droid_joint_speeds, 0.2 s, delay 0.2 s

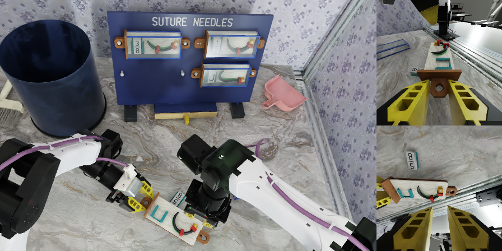R joints 40 91 73 -77 -14 67, 169 -109 126, -21 12 -97, -46 -89 -1, 24. L joints -27 123 72 -55 69 106, 229 22 55, -49 -80 -35, -85 52 1, 28. Camera -1 2 841, 51 -11 -85, -4 -99 11

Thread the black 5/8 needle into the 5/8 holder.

[0.00, 0.01, 0.00, -0.01, 0.01, 0.00, 0.74, 0.00, 0.00, 0.00, 0.00, 0.00, 0.00, 0.85]
